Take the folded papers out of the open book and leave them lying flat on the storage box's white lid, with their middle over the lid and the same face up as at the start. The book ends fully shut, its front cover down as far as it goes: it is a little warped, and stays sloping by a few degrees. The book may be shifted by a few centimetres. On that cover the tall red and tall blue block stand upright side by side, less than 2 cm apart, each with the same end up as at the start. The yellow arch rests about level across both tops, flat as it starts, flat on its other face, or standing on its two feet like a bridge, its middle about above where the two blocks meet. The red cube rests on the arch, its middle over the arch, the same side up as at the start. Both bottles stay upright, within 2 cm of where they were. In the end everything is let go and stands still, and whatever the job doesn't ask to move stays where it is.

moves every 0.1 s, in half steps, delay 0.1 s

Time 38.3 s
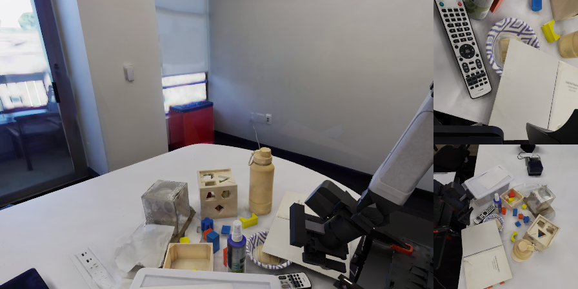C522 R569632377478585549519455587068

R502526523517512511500
R493510528517510511500
R492502529515510510500
R493490525514508509500
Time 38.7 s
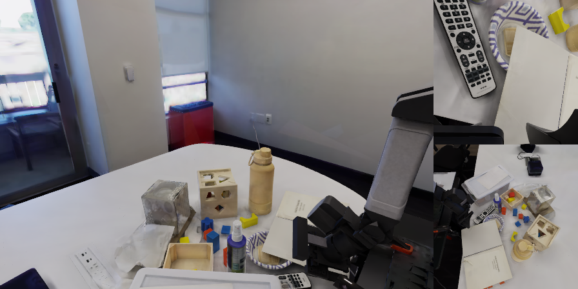C522 R570640377479584551521453586068

R495486522512508507500
R498484519511508506500
R500486516509506505500
R501486514507506504500
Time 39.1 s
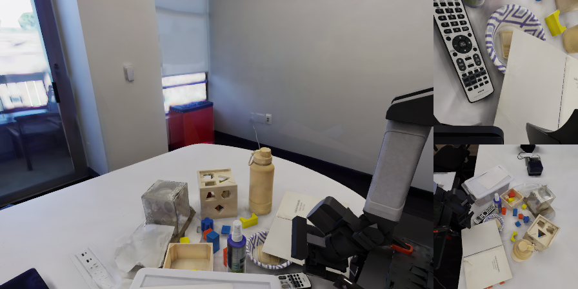C522 R570640379477582552523452585068

R501488514507506504500
R501488511507506504500
R499490507506504502500
R500492503
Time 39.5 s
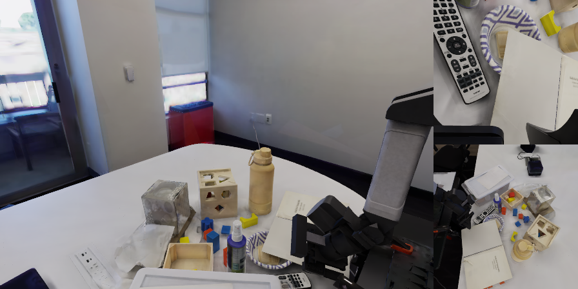C522 R570639380478581555524450583068

R500494500
R501496498
R498496499
hold
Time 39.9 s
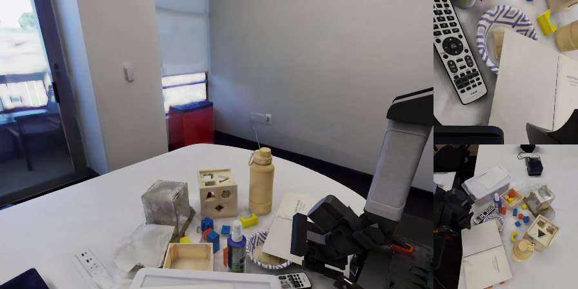C522 R570639380478580556526449582068

hold
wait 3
R499510502
R500520503
R499532507
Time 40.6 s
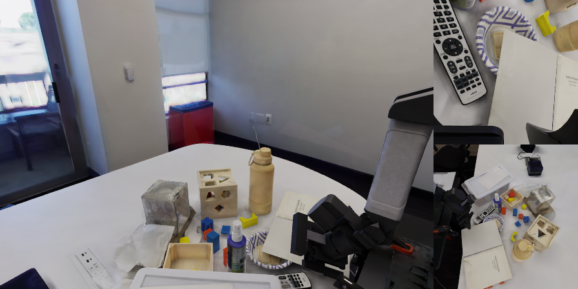C522 R570638381478580556526449582068

R501544508
R501550511
R495546516
R492534522
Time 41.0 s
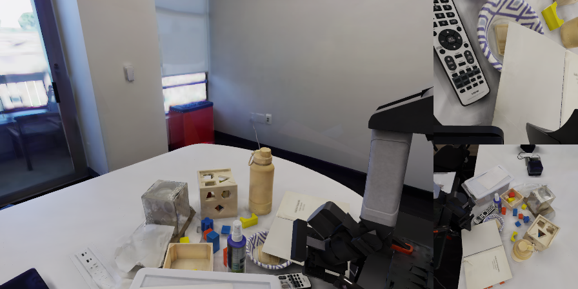C522 R571644381480581555526450582068

R493524528
R496514530
R499512530
R504506524
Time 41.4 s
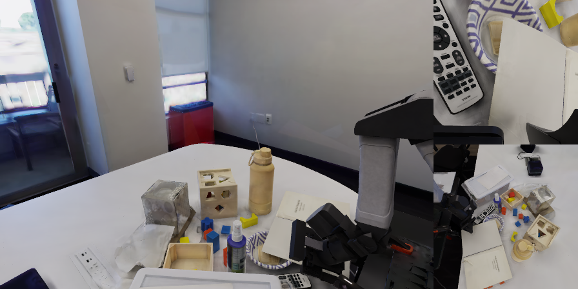C522 R571646385479579557528449581068

R505502519497494500500
R504490514497494497500
R506472515
R506460515
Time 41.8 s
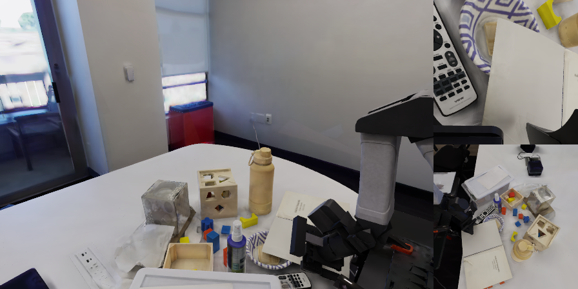C522 R572646386477580555528451582069

R507454516
R510462516
R509472518
R510484516504500495500
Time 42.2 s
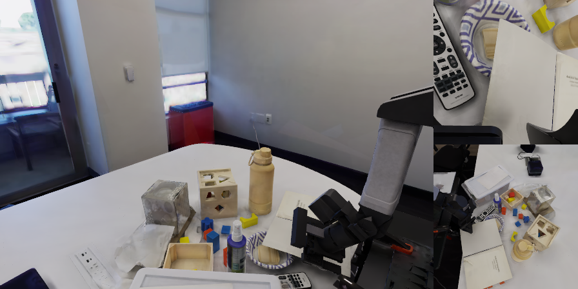C522 R571640387477581554528452583069

R510490516504500495500
R509494515504500495500
R509494515504500495500
R509494515505500494500
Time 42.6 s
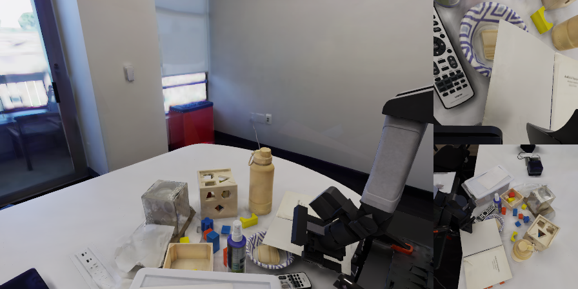C522 R572639387476581554528452584069

R509494515505500494500
R509494515504500495500
R506494515505500497500
R503494513
R497494510
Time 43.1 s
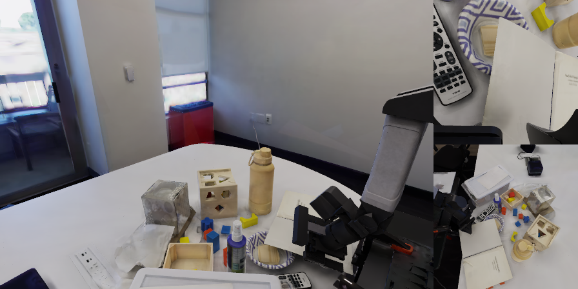C522 R573639387478582553526452584069

R497494510
R497494510
R495494509
R495494509
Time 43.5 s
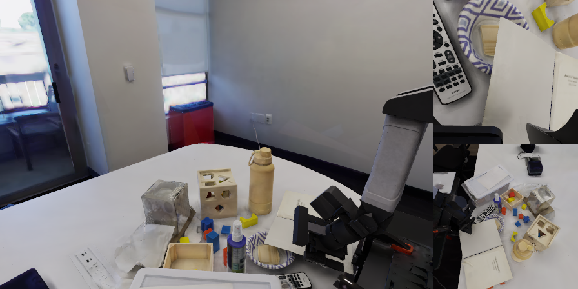C522 R573639387478582554525452584070

R494494508
R494496508
R493496505
R495502496
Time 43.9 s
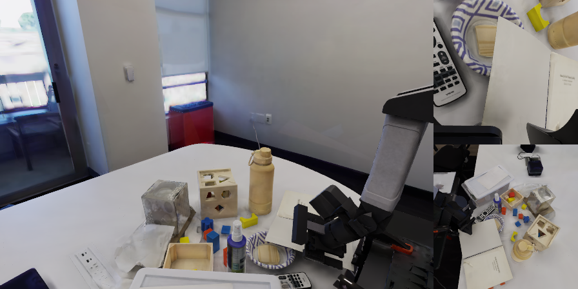C522 R573638389479580556526449582070

R495504493
R495504493
R497504495
R495504493
R497504495
R498504493
R497504495
R498504493
R501504493
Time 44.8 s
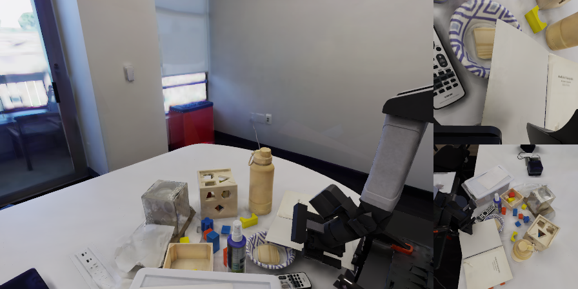C522 R573638390478579557527449582070

R502506491
R505506491
R505506491
R505506491
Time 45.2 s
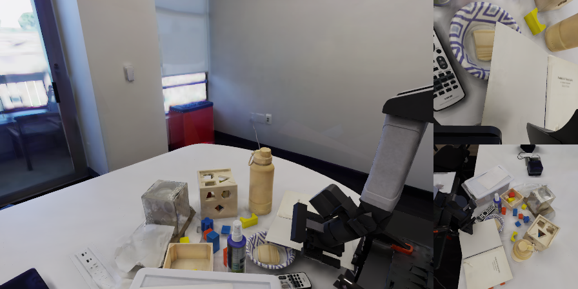C522 R572638390477579557527449582070

R509492495498502496500
R511478499502502494500
R516460503508504494500
R520446511515506491500
R524432522520508488492
R528420536524508486492
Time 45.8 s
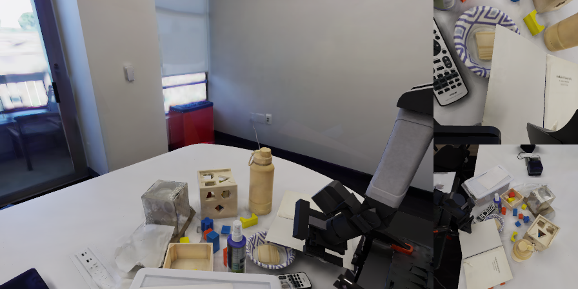C522 R572634388476580556528451582069

R537406556524512486485
R546394576524516489493
R549418563498512493485
R553446549477508494500
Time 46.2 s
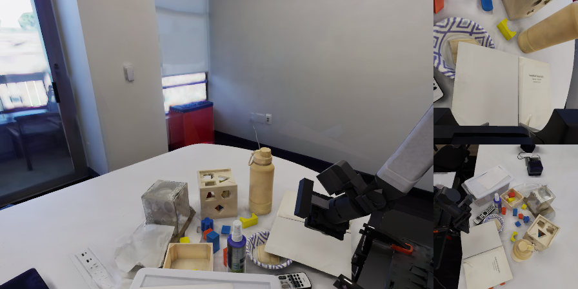C522 R575620397480572566533441574048

R552468535459502500486
R544482523449494505500
R537492512447488514488
R529500506446486518500
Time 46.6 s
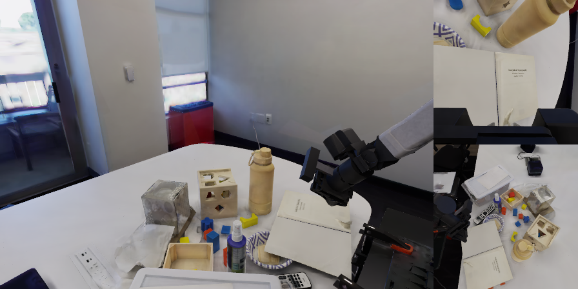C522 R583609410481577561542450576031

R524512502448484522490
R518522500448482522500
R515526497450482526494
R511524499452482528500
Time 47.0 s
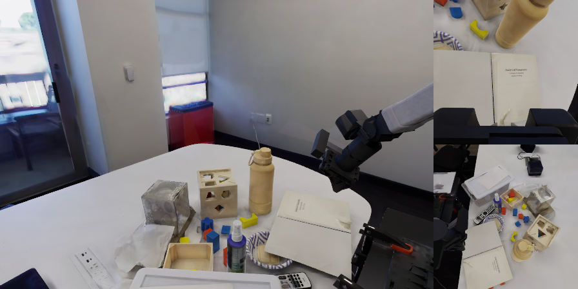C522 R589606418470583547545469584021

R509522502455484530500
R509520502456486531500
R507522501455488533500
R509522502455488533500
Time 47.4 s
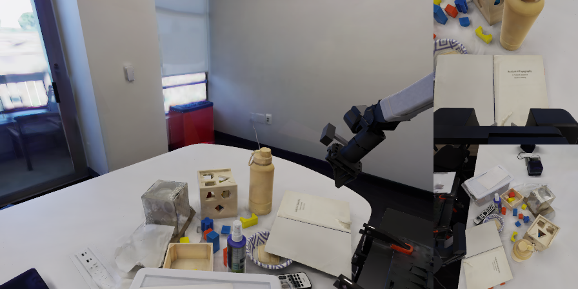C522 R594606424456584532546490588021

R511524506457490534500
R511526509458492536500
R514528514463494532500
R516530518469494532500
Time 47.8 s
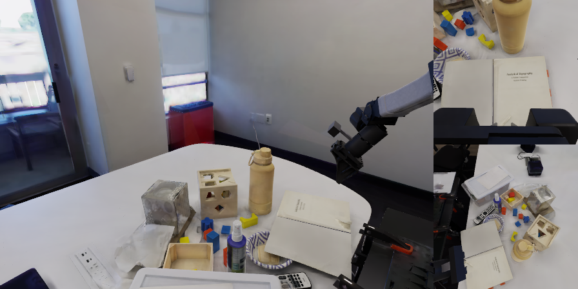C522 R598608433443580519545510589021

R520536526479496529507
R523540535486496527507
R525556539491498526511
R524570543494498526506
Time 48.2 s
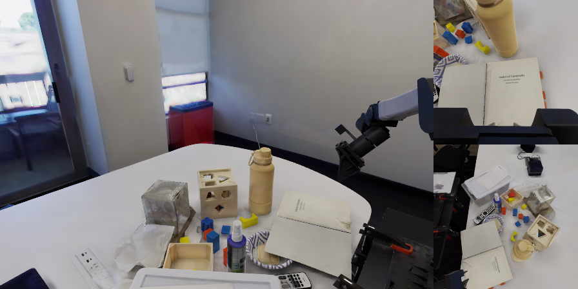C522 R604612442434573516543520588028

R518584532495498522511
R511590527495498519507
R503590515493498515509
R500588516494496511500
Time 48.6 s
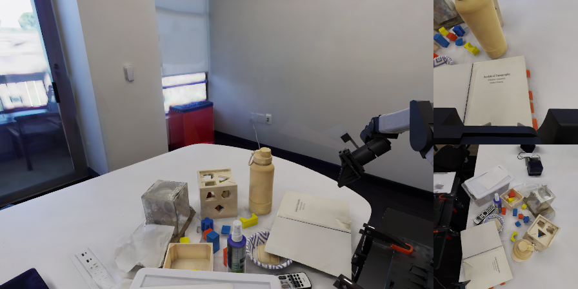C522 R609624451428567518543522588041

R498580506494496508505
R499574502493498505500
R499558492493498505500
R500544490493498505500
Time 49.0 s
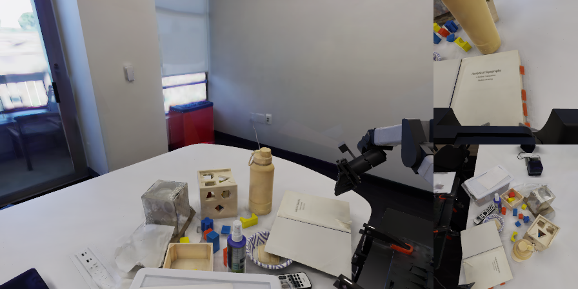C522 R610634454427566517541523588044

R498530490493498505500
R498522490495498503500
R495520483492498504500
R495522481492498504500
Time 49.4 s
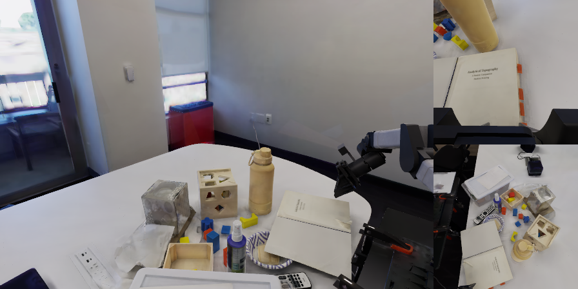C522 R610636456427565518541522588044

R495522481492498504500
R494522482492498504500
R495522483492500504500
R496520486493500502500
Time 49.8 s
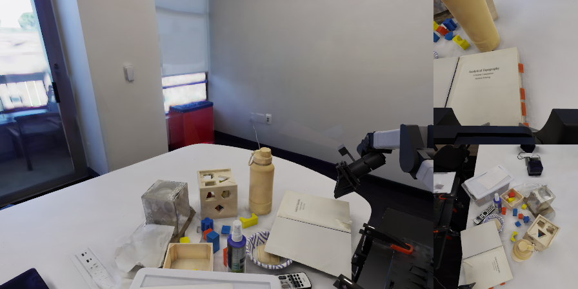C522 R610637455426565517541524588044

R498510493
hold
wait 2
R501482498498502499500
R501466498497506497500
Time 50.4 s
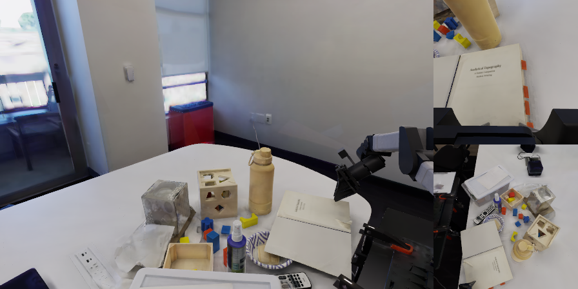C522 R609639453425565515541526588044

R503440497494514492500
R504408501493522487500
R513404503495538475496
R520420504493550464500
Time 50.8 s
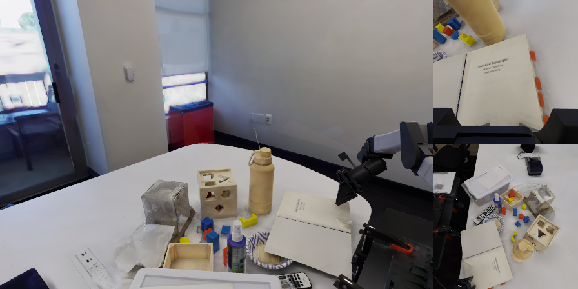C522 R609638446426567512546536581044

R526452487485564455490
R525484482480574448500
R524502473473582444490
R527504470473586442500
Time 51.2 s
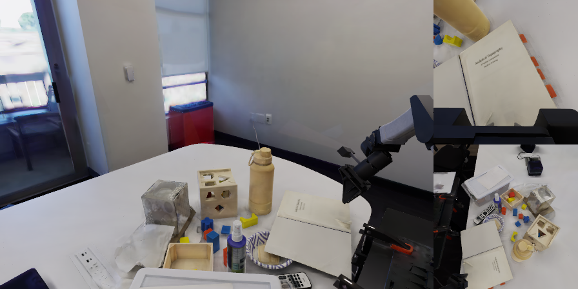C522 R611634437444581517572537559031

R532498482474588440489
R537492483475590439500
R538492492477590440488
R535494485476590441500
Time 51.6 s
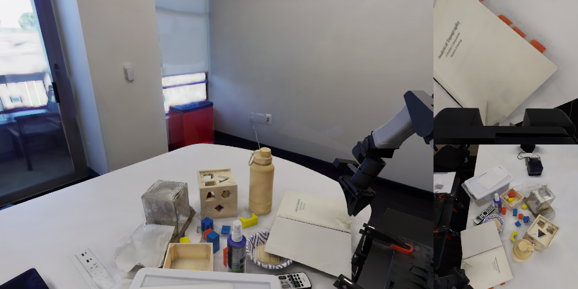C522 R613639428474596513595523521017

R532496482475584446491
R528502482474578450500
R523524485477564458500
R519544477477552465500
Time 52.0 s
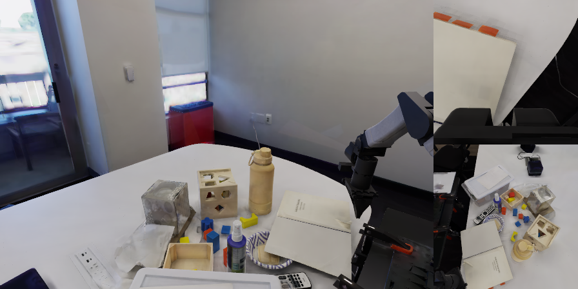C522 R616640426500600504598500482004

R512552479483536473500
R507552488490524481500
R503534503499512486500
R500518516506506489500
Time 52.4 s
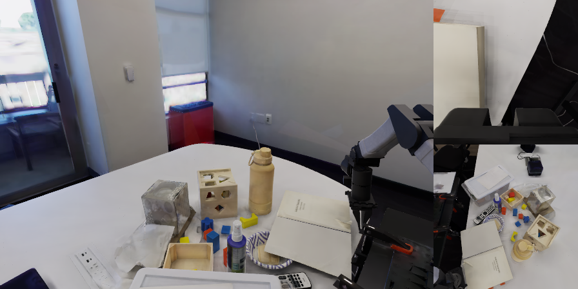C522 R618650421510599491593488466005

R493502525508504491500
R485498531509502492500
R477496528509502492500
R474496520506500492500
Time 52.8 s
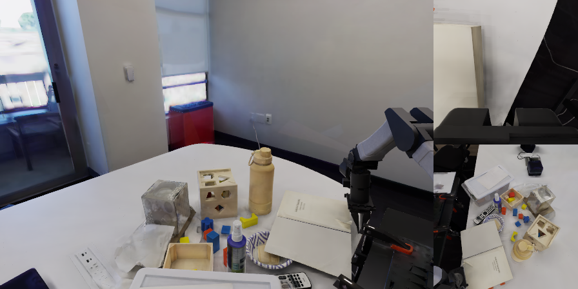C522 R617651422511599491592487464005

R473498511505502494500
R476498511505502494500
R480496509505502494500
R481498508505502494500
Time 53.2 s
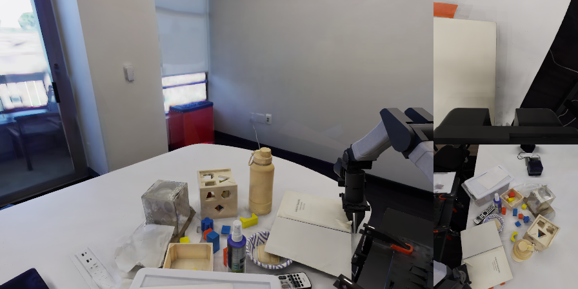C522 R614651423512599492592486464005

R484498507505502494500
R485498509504502495500
R484498510
R484498510
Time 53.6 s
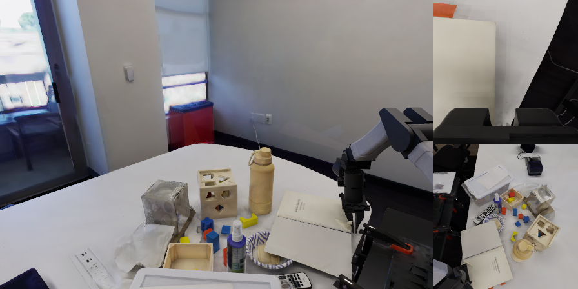C522 R614651423513599492592485464005

R484498510
R484498510
R484498510
R484498510
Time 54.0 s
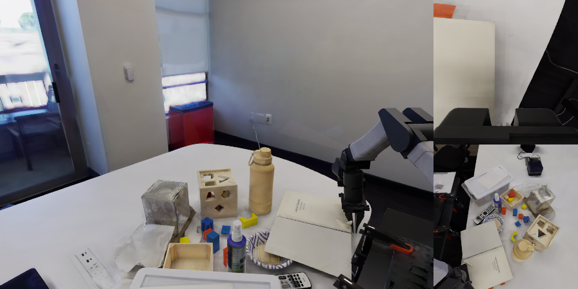C522 R614651423515599492591483463005

R485498509
R487498510
R490500510
R492500509
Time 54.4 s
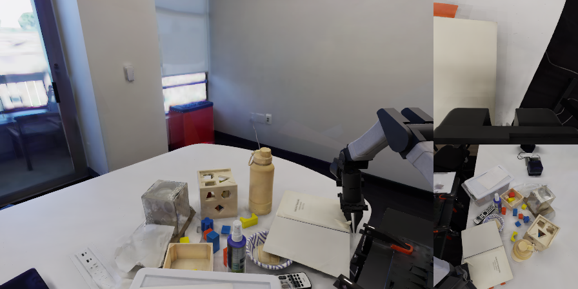C522 R613651423516598492591482464005

R492500509
R494500511
R495500509
R495500509
R496500507
R498500509
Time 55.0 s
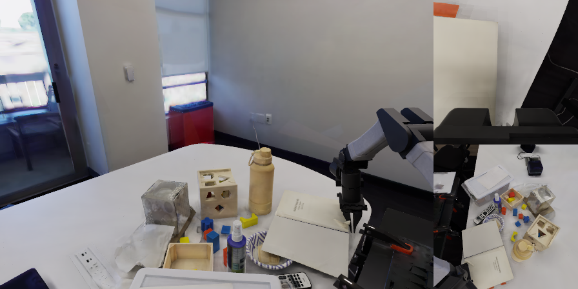C522 R612651423515599492591483463005

R499500507
R499500507
R501500506
R501500506
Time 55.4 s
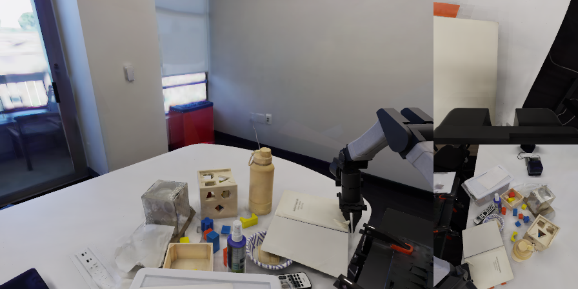C522 R612651423514599492592484463005

R501500506
R502500504
R502500504
R495498503
R487498500
R483498499
R478498495
R480498496
R483500496
R487500494
R491500492
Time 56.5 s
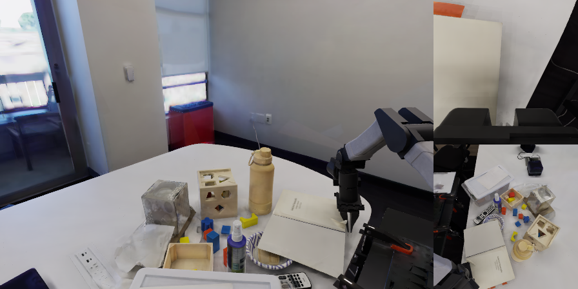C522 R610651423515599493592484464005

R492500494
R494500492
R494500492
R494498492
R502484488
R510470485500498500500
R510430485501492498500
R510392485503484497500
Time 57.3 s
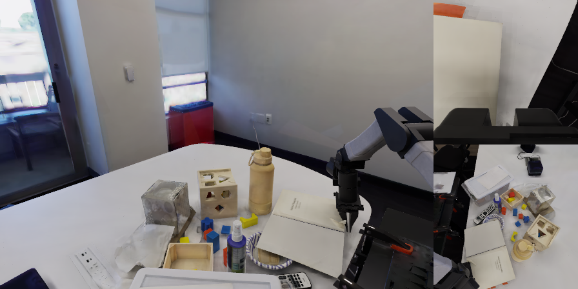C522 R609651424514599495592485463005

R505364478505468491500
R504352467506454487500
R489384444508436481509
R482426424509422474509
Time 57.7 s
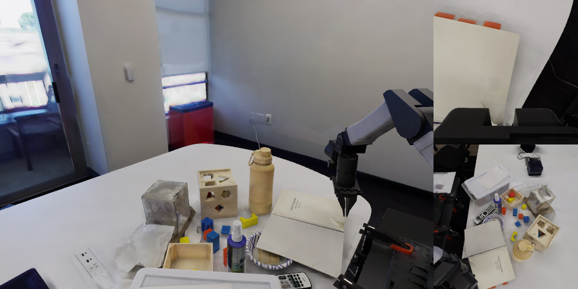C522 R603634425512599508597491476007

R481464407509414466513
R482478411513410465508
R484474428522408464514
R484462443529408464508
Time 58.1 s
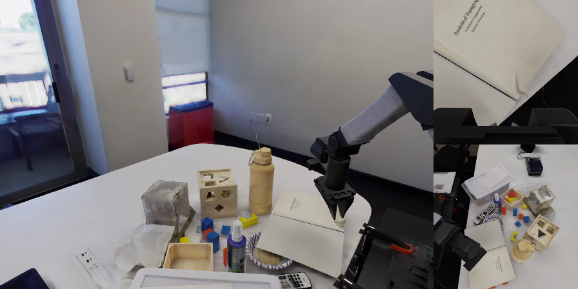C522 R591629411510597522597486519024

R475454449533408465517
R466454444535410464511
R453456431535412464520
R446460420534414461512
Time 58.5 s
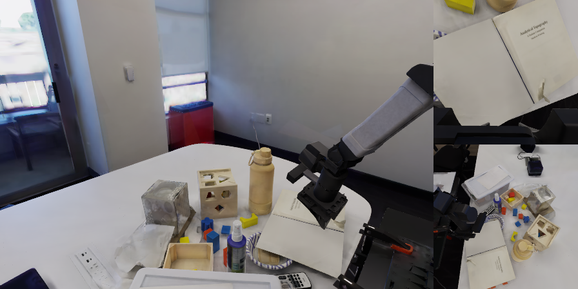C522 R577624400499591542575473560046

R456470421533424463518
R470480429532434464509
R515514450527456467510
R551544466523472472500
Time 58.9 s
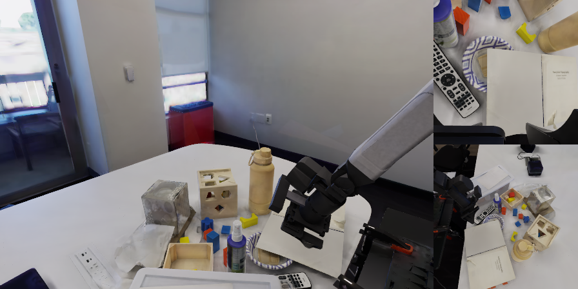C522 R559622384481583552539458582067

R581564486519488477500
R592574498515496479500
R582566507511502480500
R568552514510504485500
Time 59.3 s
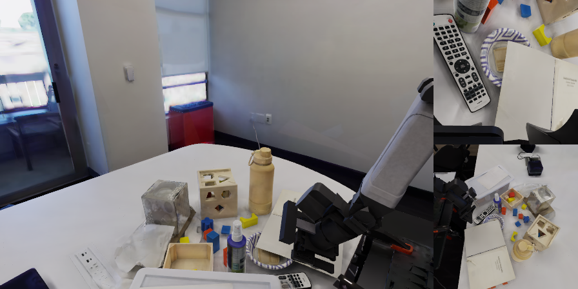C522 R563632378477581554528453583068

R554532523510506488500
R549522522509506486500
R550512515504506483500
R556510507502506478500
